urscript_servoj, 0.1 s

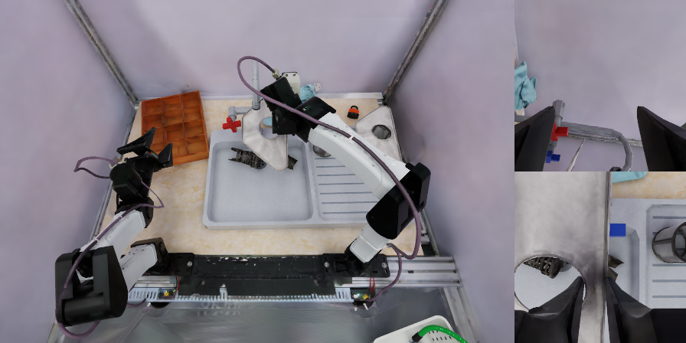R joints 41 96 96 -48 30 27, 370 -84 257, 75 0 -66, 2 -100 2, 23. L joints 10 57 13 44 8 -106, 338 304 229, 100 3 -2, 1 28 96, 79. Camera -128 -28 855, 49 3 -87, 1 -100 -3
servoj([0.7097, 1.6725, 1.6699, -0.8344, 0.5169, 0.4715]) # right
rq_move(188) # right
servoj([0.1711, 0.9969, 0.2236, 0.7655, 0.1437, -1.8558]) # left
rq_move(23) # left

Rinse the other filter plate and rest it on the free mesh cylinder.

servoj([0.7094, 1.6618, 1.6656, -0.8312, 0.5177, 0.4730]) # right
rq_move(254) # right
rq_move(22) # left
